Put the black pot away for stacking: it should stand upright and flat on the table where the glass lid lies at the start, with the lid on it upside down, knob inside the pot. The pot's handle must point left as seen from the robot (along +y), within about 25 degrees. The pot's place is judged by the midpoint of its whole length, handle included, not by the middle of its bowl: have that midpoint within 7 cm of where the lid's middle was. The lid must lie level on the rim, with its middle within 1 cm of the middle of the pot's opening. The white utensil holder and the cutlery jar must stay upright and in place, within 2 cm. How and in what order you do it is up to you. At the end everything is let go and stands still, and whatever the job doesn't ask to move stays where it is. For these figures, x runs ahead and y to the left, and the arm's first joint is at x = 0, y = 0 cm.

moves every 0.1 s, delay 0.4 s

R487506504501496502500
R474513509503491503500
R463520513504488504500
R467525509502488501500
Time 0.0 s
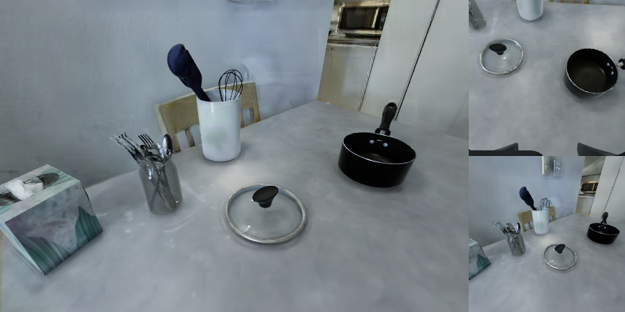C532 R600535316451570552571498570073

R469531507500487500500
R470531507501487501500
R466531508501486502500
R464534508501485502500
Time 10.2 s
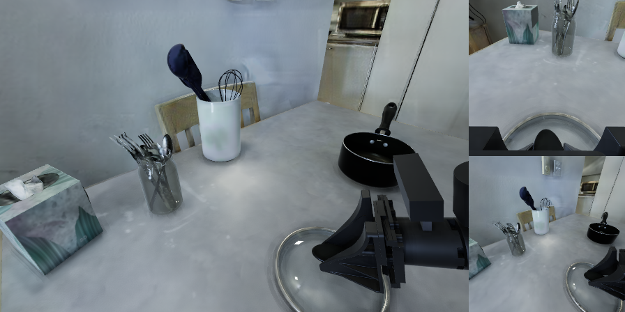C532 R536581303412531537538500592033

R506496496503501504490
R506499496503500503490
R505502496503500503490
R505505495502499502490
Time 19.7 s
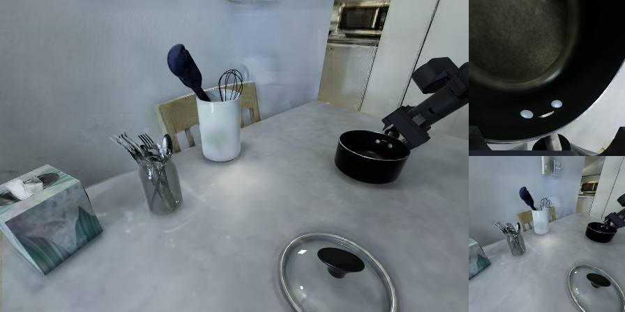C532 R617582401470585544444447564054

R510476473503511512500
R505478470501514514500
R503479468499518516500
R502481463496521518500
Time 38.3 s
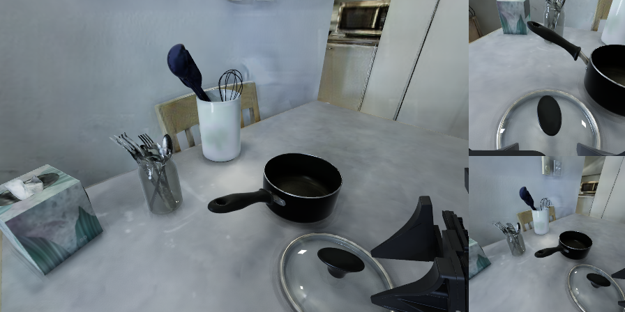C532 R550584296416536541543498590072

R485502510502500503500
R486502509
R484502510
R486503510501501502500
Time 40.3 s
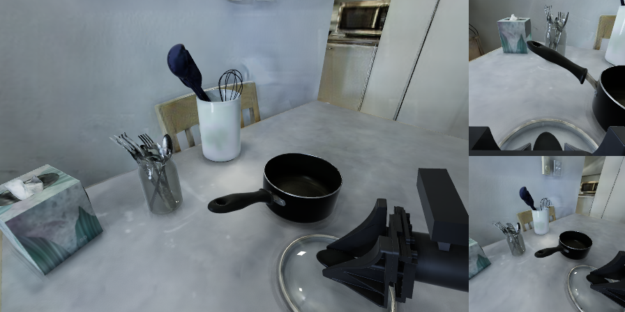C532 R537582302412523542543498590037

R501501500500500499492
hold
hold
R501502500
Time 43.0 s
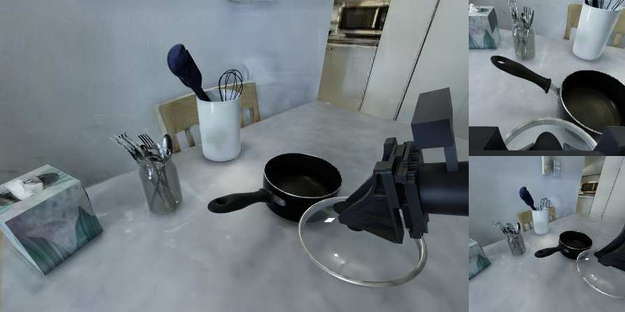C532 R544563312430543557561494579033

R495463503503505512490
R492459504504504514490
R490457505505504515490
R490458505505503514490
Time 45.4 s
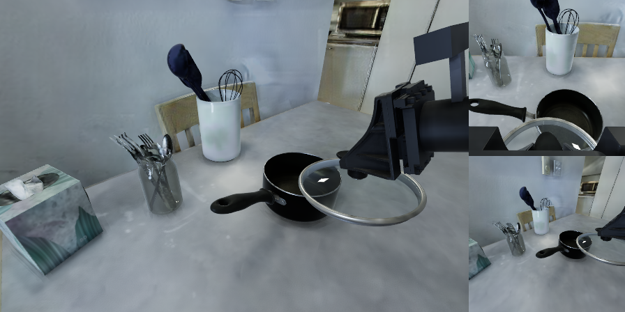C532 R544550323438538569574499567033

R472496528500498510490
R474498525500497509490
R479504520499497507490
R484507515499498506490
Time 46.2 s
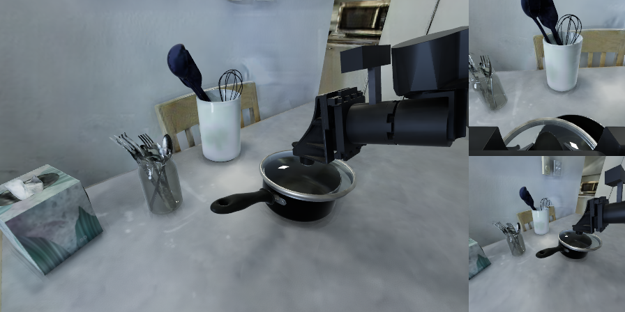C532 R532554339435531569574506567033

R496507504500499504490
R497511503
R498514503
R500519502
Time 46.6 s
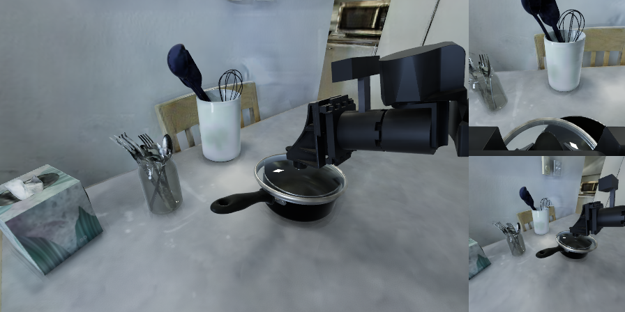C532 R530557340434529569573507568033

R501520501497499499490
R502519500497499499490
R503517500497499499490
R503516500497499499540
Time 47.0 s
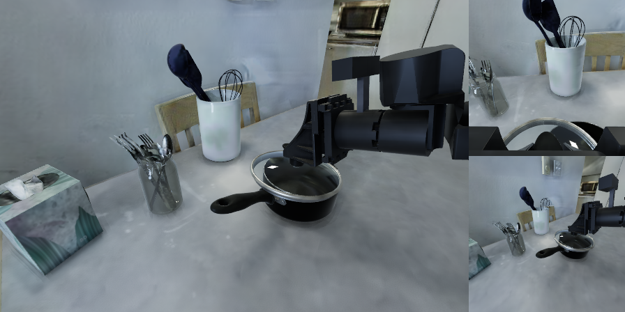C532 R528556341433525569573508568033

R503515500497499499540
R503516500497499499532
R506523498495499496511
R506525497495499494500
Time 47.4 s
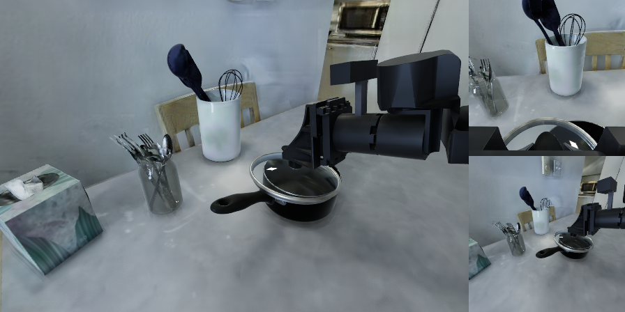C532 R528557341433525569573508568041

R505524496496500494500
R504519496497500494500
R503517496497500495500
R503513497497500496500
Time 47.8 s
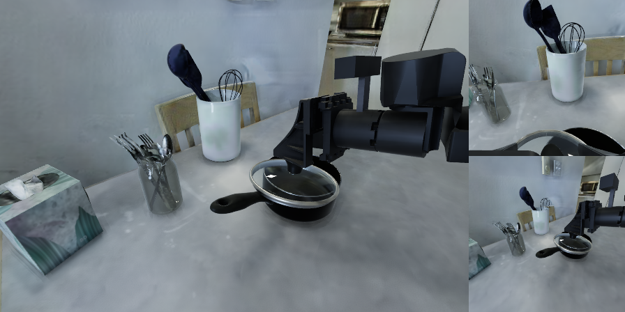C532 R528555342431522569572511568075

R502508498498500497500
R501504498
hold
hold
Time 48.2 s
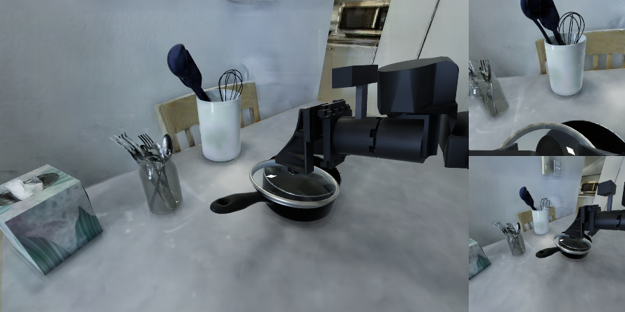C532 R529560342432526569573510568074

hold
R499498500
hold
hold
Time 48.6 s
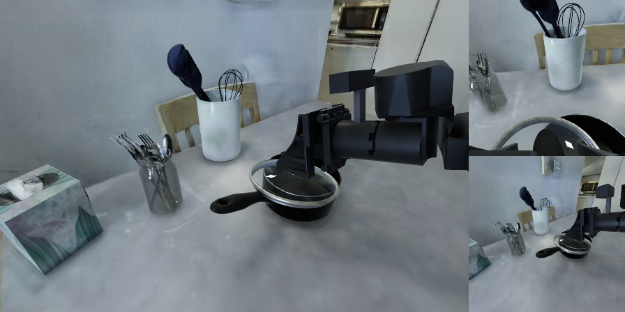C532 R529561342433528568573510568074

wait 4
R501488499502500500500
R502477498503499499500
R507471494507499496500
R511463490511498494500
R517456484517497491500
R521453479522496489500
R523457478525496488500
R523463480526496487500
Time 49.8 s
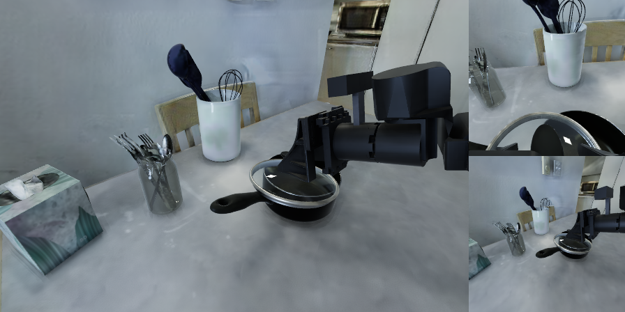C532 R530562341433531568573507568074

R522468483527496487500
R522469484528496487500
R520468484528496488500
R519467484528496489500
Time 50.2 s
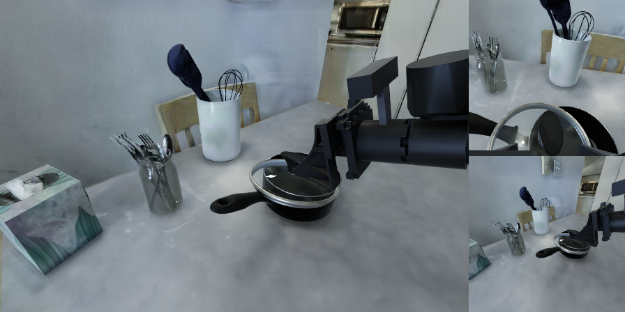C532 R537558332433531568566484573074

R517466484528496490500
R517466484529496491500
R517468486529496491500
R516470487528496491500
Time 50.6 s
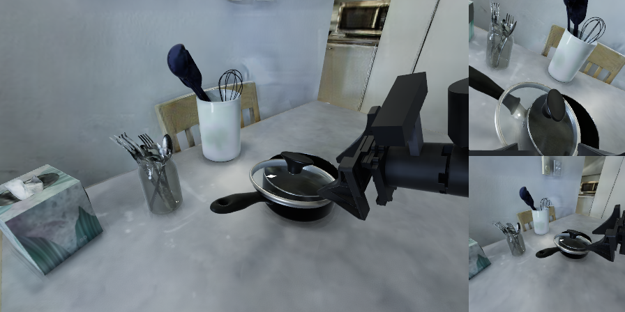C532 R543560325434532568556460573074

R512472492528497491500
R509474495528497492500
R505478500529497492500
R502486503528497491500
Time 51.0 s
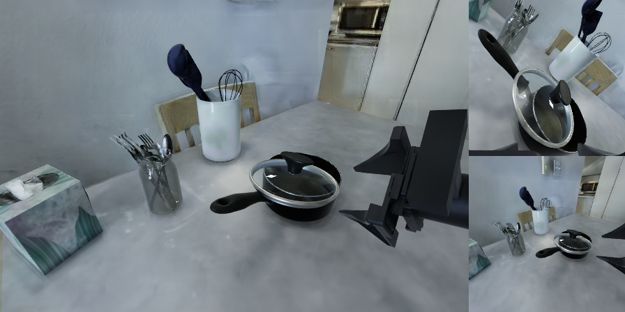C532 R548562318433529569541437566074

R501496504528498489494
R501502503526498489494
R501495501521499493500
R500489501519499496500
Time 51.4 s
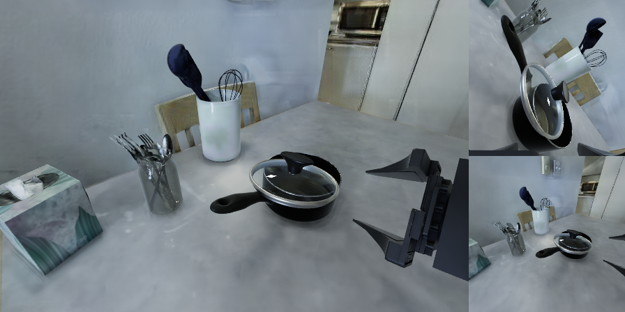C532 R551562315432522570525417550074

R499484502518500498500
R499486501517500498500
R501490501515500497500
R501491500514500497500
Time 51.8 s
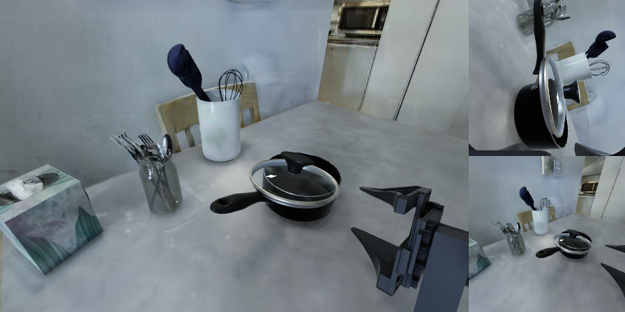C532 R551569315432521571511408537067

R501491500514500498500
R501492500514500497500
R502491499511501499500
R502487499508501501500
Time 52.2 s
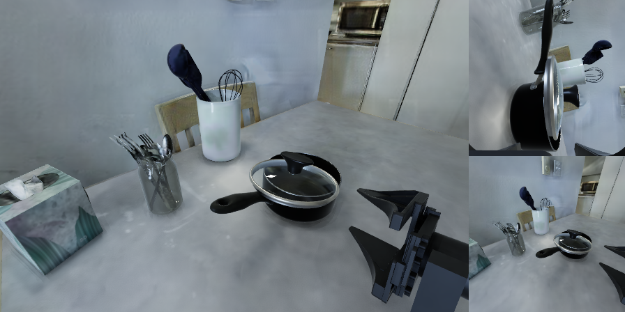C532 R551570315432516572504403526067

R501484499506501503500
R501485499505501503500
R501486499505501503500
R501487499504501503500
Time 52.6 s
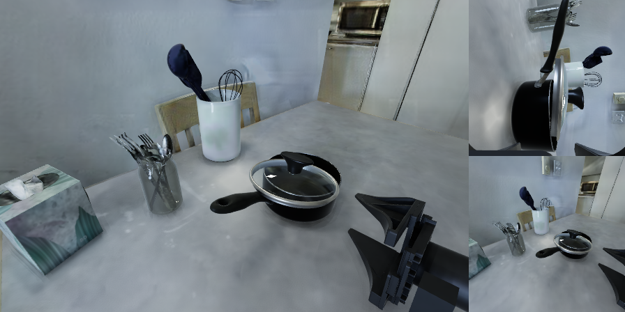C532 R551573315432514572498401517067

R501489500503501503500
R501493500502501502500
R501495500
R500497500
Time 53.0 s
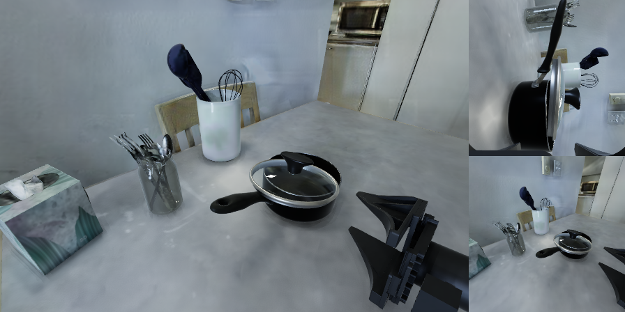C532 R551571315432511572499401514067

hold
hold
hold
R492501507499500502500
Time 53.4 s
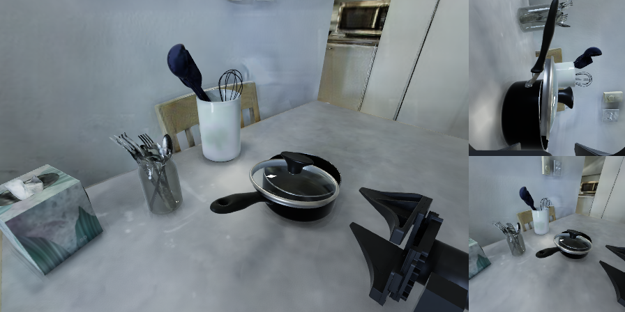C532 R551569315432509573500401512067

R484503514499500505500
R484503513499500505500
R481504515498499505500
R483504517498500505500
R482502518498499505500
R483504516497499504494
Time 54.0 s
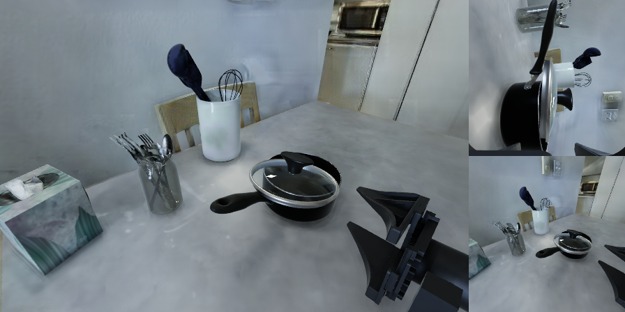C532 R548569316432507573502401512067

R485506513497498503494
R486507512497498502500
R486509511497497500500
R488510511497498499500
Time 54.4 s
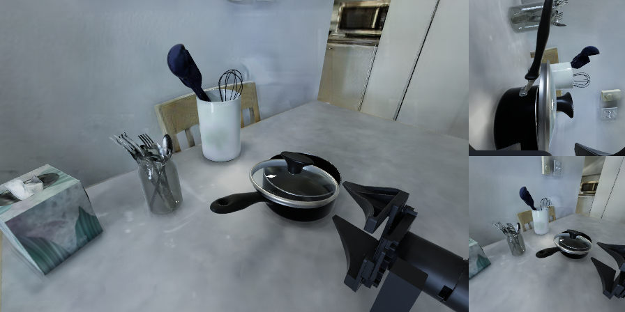C532 R545569320433505574506401511067

R487510511497498499500
R487511512497498498500
R489512510497498498500
R492512508496498498500
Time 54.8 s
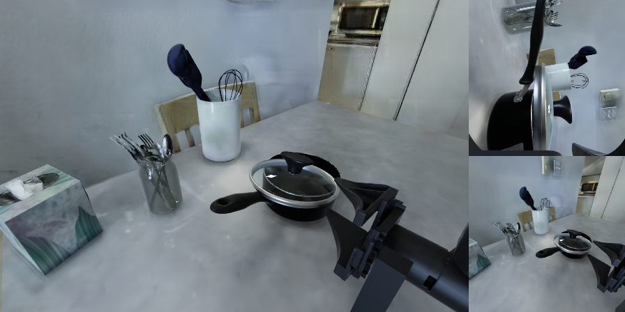C532 R543568322433502574509401511061

R493512506496498498500
R494512505496498498500
R494511505497498498500
R494511505497498498500
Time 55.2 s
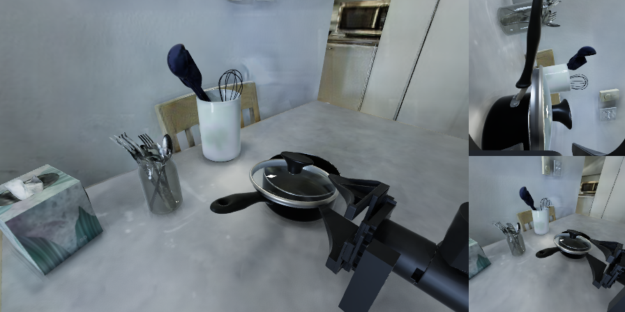C532 R541568324433502574510401511061

R495509504497498498500
R497508502498499498500
R498504501
R498501500
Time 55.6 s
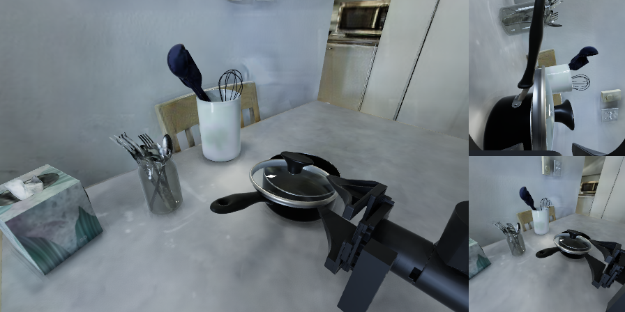C532 R540569325433503574509401512061

hold
hold
hold
R499498501500500501487
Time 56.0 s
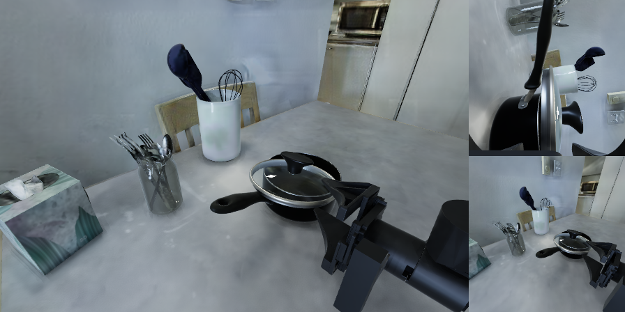C532 R540571326432506573507401514061

R498497502500500501487
R498495502500500501480
R500494502500500500491
R501494502500500500480
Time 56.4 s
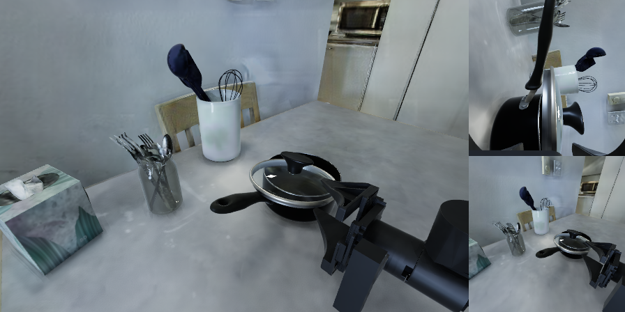C532 R539571326432506573507401514057

R502492502500500500495
R502489502500500500471
R502491500500500499479
R502488500500500499481
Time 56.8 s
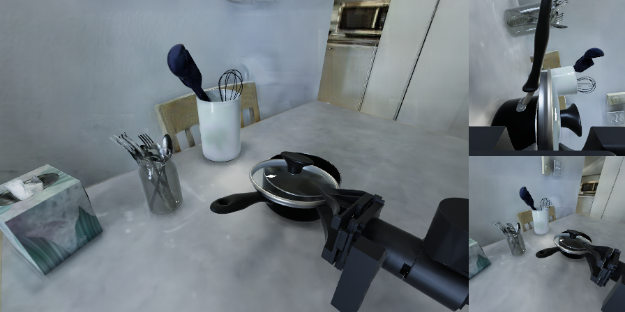C532 R539570326432505573507401514028

R503485501500500499481
R504475502500500499481
R505467503
R507459504
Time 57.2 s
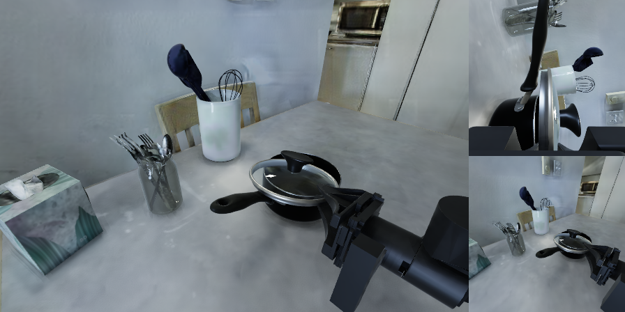C532 R539570327432504573508401514019

R508456504499499499483
R506460501499499498485
R504465498499498498487
R503466497501499501487
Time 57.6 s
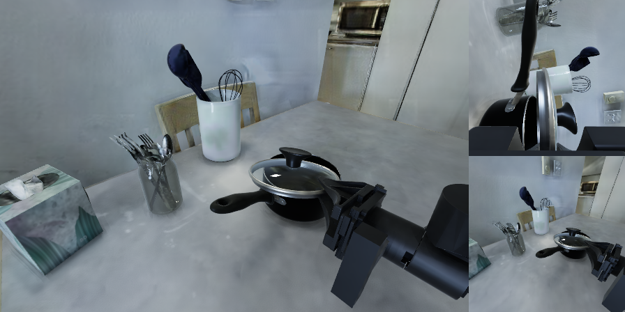C532 R539563328433504574509401513015

R503469497502499503487
R502470498503499505490
R502470498503499506490
R502470498503499506490
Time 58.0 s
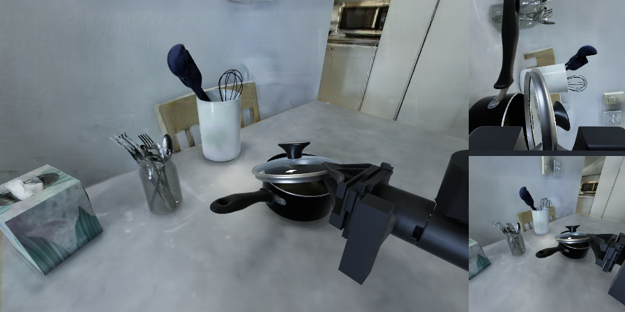C532 R540559329433510574504401516013

R502470498503499506490
R502472498503499506490
R502474499504500507490
R502478500503501506490
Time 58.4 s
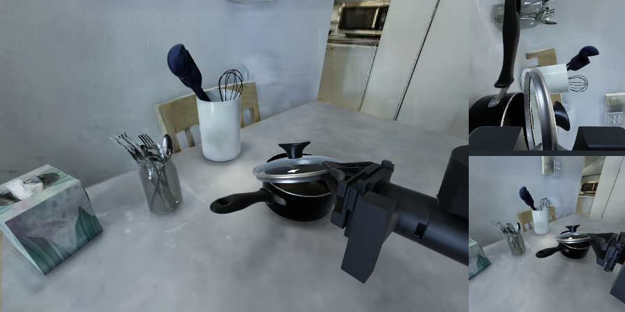C532 R540558329433511573502402517013

R502485501503501505490
R501490501502501504490
R501494501502501503490
R500495500
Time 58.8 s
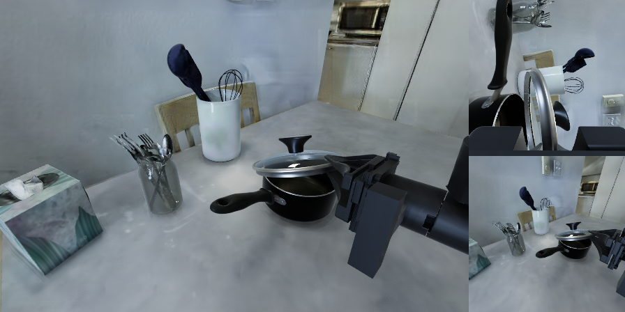C532 R540554328432510572503401517013

R500496500
hold
hold
hold
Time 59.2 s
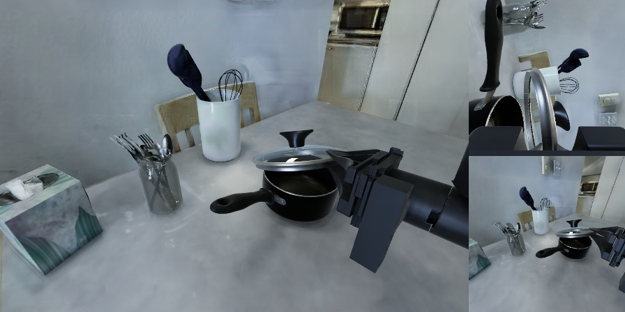C532 R540552328432508572506401516013

hold
R501502500
R501502501
R501502501
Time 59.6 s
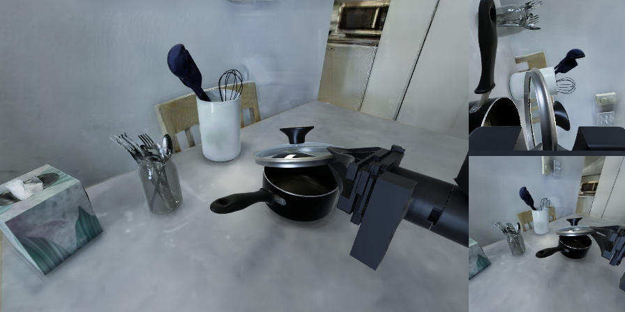C532 R540551328431506573508401515013

R500502500
hold
hold
R502491502494500497490
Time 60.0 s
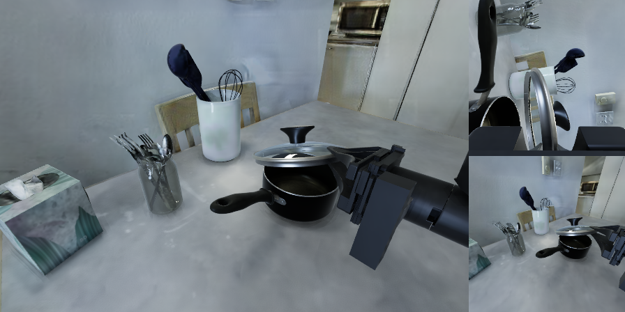C532 R540551328432506573507401515013

R504480503489500494490
R504468504483500491490
R504458506480501492490
R502460507480501492490
R504473504480500490490
R505499499468504506490
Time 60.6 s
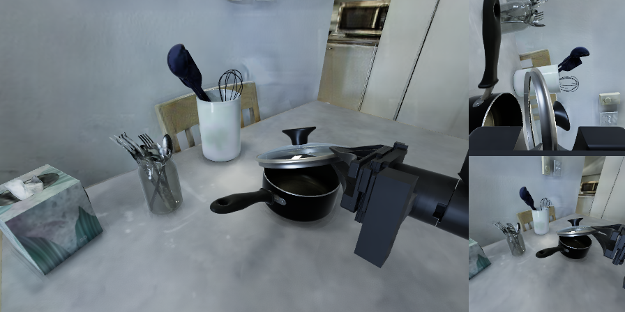C532 R542548328433514573501402521013

R505518496455510523490
R505525495446515538490
R503519495443519548490
R501508495442521555490
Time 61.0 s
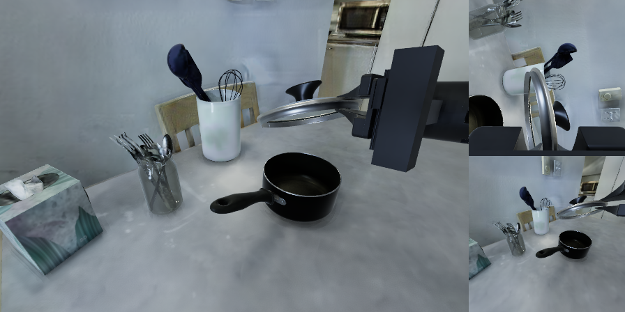C532 R542530332435520573505405531013

R499499494443523560490
R496491492443524563490
R494487491443525564490
R494488490443524565490
